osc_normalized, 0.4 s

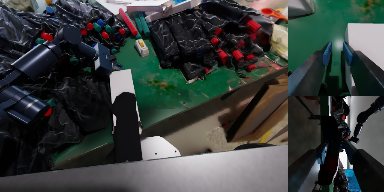R 145 56 36, 78 63 -1, 1 0 100, 33. L 649 77 36, 9 -64 -76, -99 -12 -1, 25. Base. Head -6 63. Camera 154 -7 619, 45 -5 -89, -10 -99 0

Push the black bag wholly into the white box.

[0.133, -0.011, 0.012, 0.001, 0.004, -0.074, 0.29, -0.014, 0.004, -0.001, 0.000, 0.000, 0.000, 0.45, 0.000, 0.000, 0.000, 0.000, 0.000]
